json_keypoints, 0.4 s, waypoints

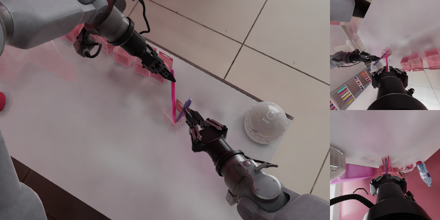R 425 97 92, 42 83 -38, -84 51 18, 8. L 468 164 123, 8 -66 -75, 45 69 -56, 14. Camera 112 -31 1112, 27 16 -95, 51 -86 0
{"right": {"points": [374.5, -1.8, 137.3, 436.9, 90.1, 89.8, 413.5, 104.4, 94.9]}, "left": {"points": [459.2, 243.4, 213.0, 475.9, 176.0, 113.7, 460.7, 152.6, 132.7]}}

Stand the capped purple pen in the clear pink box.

{"right": {"points": [374.5, -1.8, 137.2, 433.7, 92.0, 90.3, 416.9, 102.3, 94.0]}, "left": {"points": [461.1, 235.6, 219.8, 474.1, 165.4, 122.9, 464.3, 151.6, 133.6]}}
